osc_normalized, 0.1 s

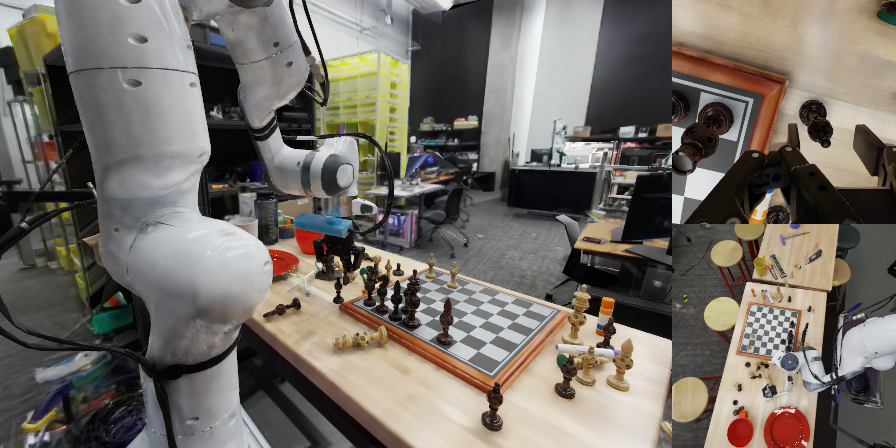R 403 178 62, -2 1 -100, -26 97 1, 45. Camera -97 -389 391, 64 73 -24, 75 -66 0

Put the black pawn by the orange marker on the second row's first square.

[0.000, 0.000, -0.009, 0.000, 0.000, 0.000, -0.07]
